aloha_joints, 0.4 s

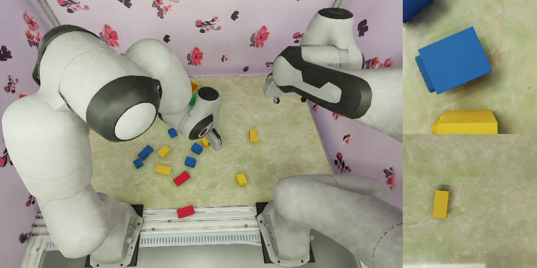R joints 0 -38 1 -158 -1 119 44, 327 -305 316, -2 -3 -100, 4 -100 3, 78. L joints -53 22 6 -141 -7 162 -116, 335 -30 60, 0 0 -100, 86 51 0, 68. Camera -115 1 851, 51 -1 -86, -2 -100 0
[-0.920, 0.379, 0.109, -2.457, -0.123, 2.831, -2.020, 0.87, 0.001, -0.668, 0.019, -2.760, -0.020, 2.074, 0.775, 1.00]

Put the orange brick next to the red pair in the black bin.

[-0.918, 0.416, 0.096, -2.445, -0.140, 2.853, -2.025, 0.86, 0.001, -0.668, 0.019, -2.760, -0.020, 2.074, 0.775, 1.00]
